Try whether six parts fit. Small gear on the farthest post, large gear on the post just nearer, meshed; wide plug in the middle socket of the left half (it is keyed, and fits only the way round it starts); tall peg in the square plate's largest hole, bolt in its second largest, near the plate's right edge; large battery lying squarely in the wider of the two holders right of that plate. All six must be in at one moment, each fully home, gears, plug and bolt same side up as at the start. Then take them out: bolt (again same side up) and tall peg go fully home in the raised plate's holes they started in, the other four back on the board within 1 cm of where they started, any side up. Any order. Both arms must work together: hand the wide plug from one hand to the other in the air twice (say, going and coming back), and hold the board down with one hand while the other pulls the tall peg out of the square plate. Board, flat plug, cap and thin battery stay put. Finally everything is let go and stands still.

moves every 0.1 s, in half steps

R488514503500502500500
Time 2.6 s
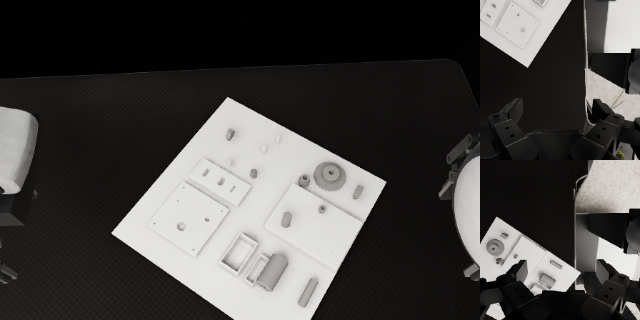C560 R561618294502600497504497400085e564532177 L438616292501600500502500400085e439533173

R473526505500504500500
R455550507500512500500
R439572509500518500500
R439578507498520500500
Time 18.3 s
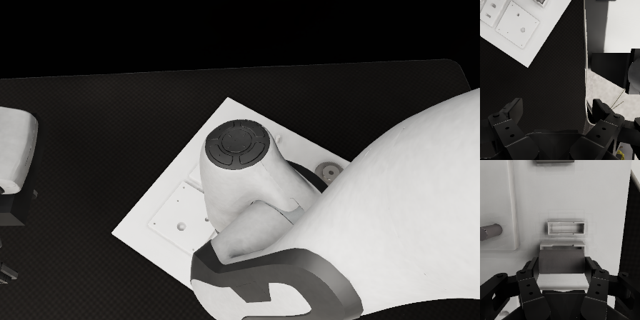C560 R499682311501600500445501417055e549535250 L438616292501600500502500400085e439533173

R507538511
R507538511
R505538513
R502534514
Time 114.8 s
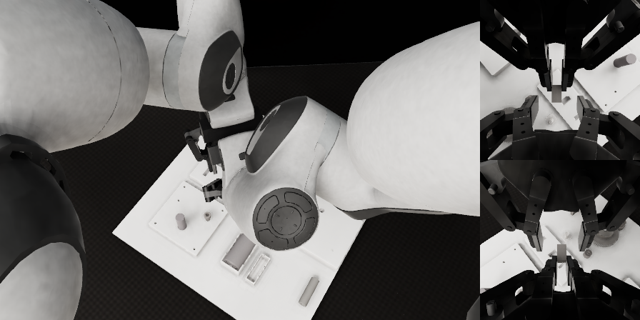C560 R496674340483581557596500529011e546540257 L494673347507597477404500472048e454548266

L502496500
L502496500
L502496500
L500496500
L500496500
L500496500
L500496500
L500496500
L498496500
L498496500
L498496500
L498496500
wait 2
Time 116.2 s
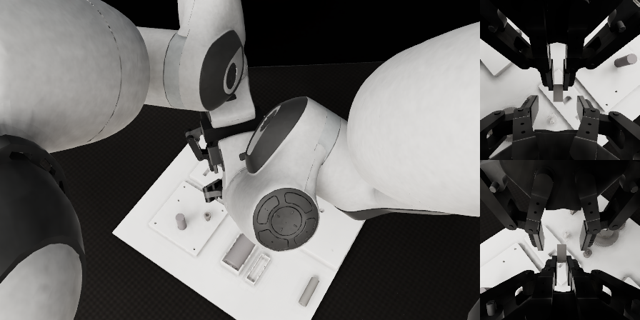C560 R496674340483581556596500529011e546540257 L495673347507597477404500472048e454548266

hold
hold
hold
L498500498500498500460
L500500498500498500460
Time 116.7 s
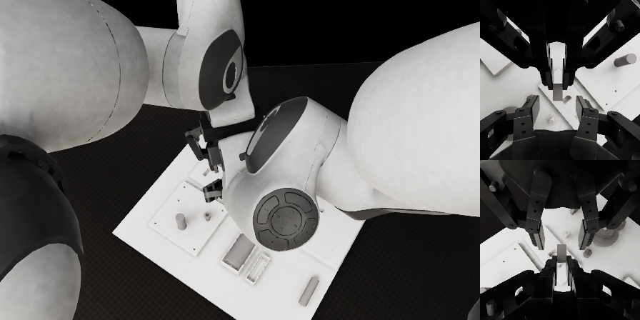C560 R496674340483581556596500529011e546540257 L495672347507597477404501472038e454548266

L500500498500498500460
L500500498500500500470
L500500498500500500485
L500500498500500500489
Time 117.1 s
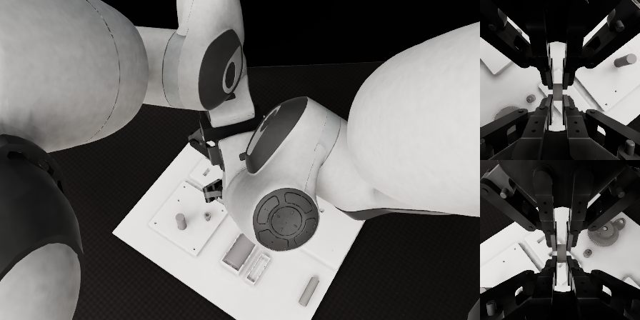C560 R496674340483581556596500529011e546540257 L495672347507597477404501471011e454548266

L500500498500500500489
L500500498500500500489
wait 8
R500500500500500500537
R500500500500500500537
R498500500500500500537
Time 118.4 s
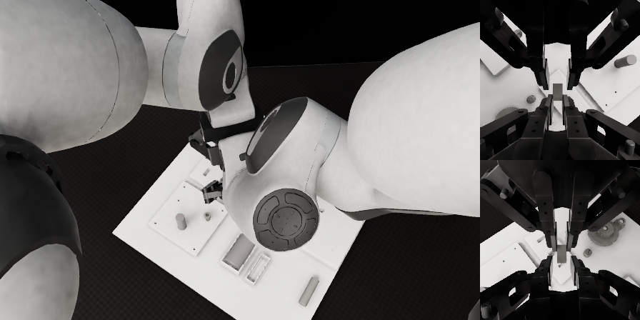C560 R496674340483581556596500529030e546540257 L495672347508597477404501471011e454548266

R498500500500500500524
R500500500500500500512
R500500500 L498502504
R500500500 L498502504
L500502504
L500502504
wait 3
R504492486
R507484473
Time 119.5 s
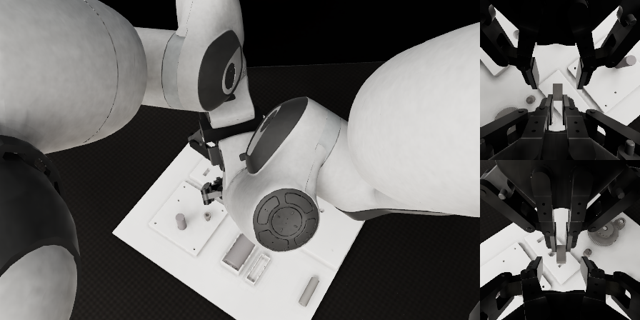C560 R496673339483581556596500529048e546539256 L495672347508597477404501471011e454548266

R513472455
R517462441
R519458436 L500504504502514500490
R519458438 L497506508502524500490
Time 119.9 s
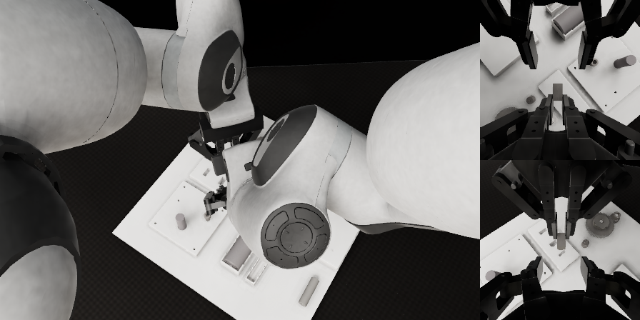C560 R498669333483581556596500529048e548536251 L495672347508597477404501472011e454548266

R515468451 L497506508502526500490
R509480469 L497510510504536502490
R504490482 L495514511504544504490
R499498492 L494518513504552504490
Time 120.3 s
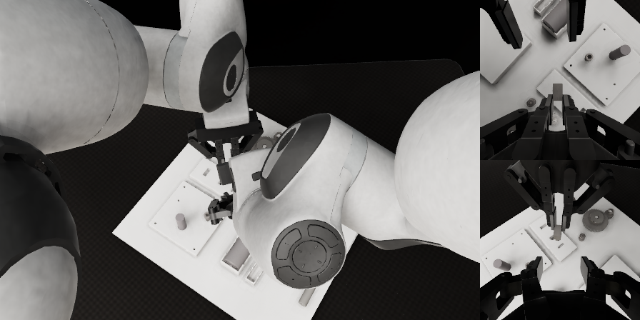C560 R500666328483581557596500528048e550532245 L494673347505597478401502487011e454548266

R498502496 L496522516504556504490
R496504496 L496524520502558504490
R496504496 L496526522502558504490
R496502498 L496526522500558504490
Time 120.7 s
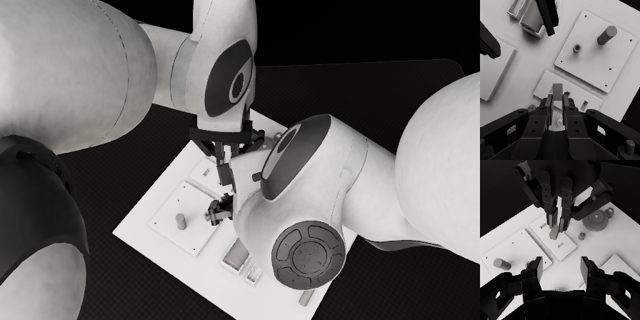C560 R500666328483581556596500528048e550532245 L494675347499598479401501513011e455549267

R496502498 L496524522500558504490
L496524522498560504490
L496522520495560506490
L494522519495554506490
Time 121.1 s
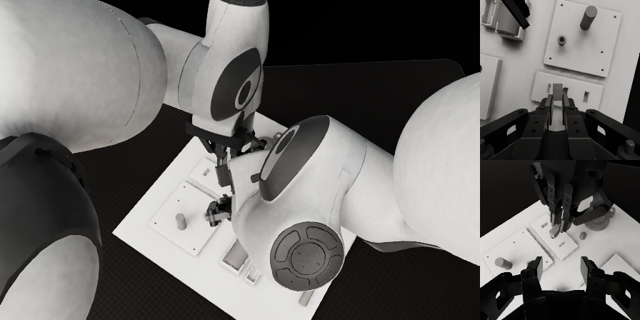C560 R499666328483581556596500529048e550532245 L494677349493598480408501539011e456551269

L494522517495548506490
L492518515495534506490
L492512513495522506490
L492508513495514506490
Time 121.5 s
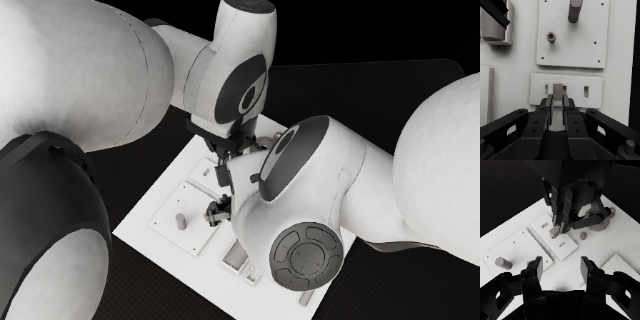C560 R499666328483581556596500529048e550532245 L494680349490598481414501551011e456553270

L492504513495512506490
L493502511495510506490
L493504511497510506490
L495504509498506504490
